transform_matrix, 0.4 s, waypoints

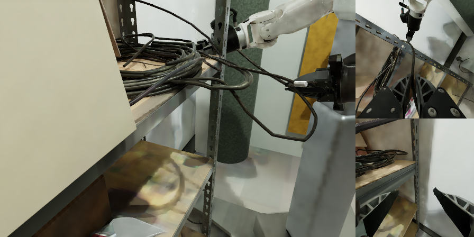R 362 -230 -34, 96 1 -29, -1 -100 -4, 78. L 170 70 -37, 75 -61 -26, -50 -25 -83, 6. Camera 471 585 170, -8 -88 -46, -100 9 -1
right matrix: 0.287 -0.006 0.958 0.362 -0.040 -0.999 0.005 -0.230 0.957 -0.040 -0.287 -0.034; gripper: 0.078
left matrix: -0.436 -0.495 0.751 0.170 -0.754 -0.254 -0.605 0.070 0.491 -0.831 -0.263 -0.037; gripper: 0.006

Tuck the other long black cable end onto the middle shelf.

left matrix: -0.296 -0.583 0.757 0.173 -0.630 -0.477 -0.613 0.067 0.718 -0.658 -0.226 -0.010; gripper: 0.000
